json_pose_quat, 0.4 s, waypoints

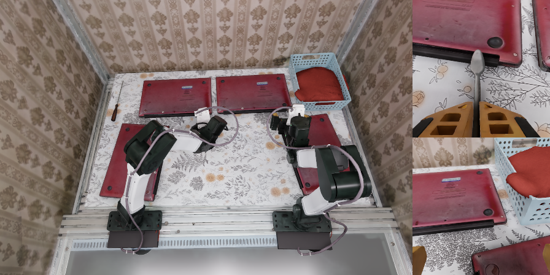R 393 -294 110, 93 -8 -36, -8 -100 1, 93. L 411 58 34, 81 15 -57, 20 -98 2, 5. Camera -181 -14 976, 49 5 -87, 1 -100 -5
{"right": {"position": [0.393, -0.294, 0.110], "rotation": [0.025, 0.825, -0.030, 0.564], "gripper": 0.093}, "left": {"position": [0.411, 0.058, 0.034], "rotation": [0.038, -0.880, -0.093, -0.464], "gripper": 0.005}}

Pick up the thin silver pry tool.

{"right": {"position": [0.393, -0.294, 0.111]}, "left": {"position": [0.411, 0.059, 0.022], "rotation": [0.050, -0.883, -0.088, -0.458], "gripper": 0.000}}
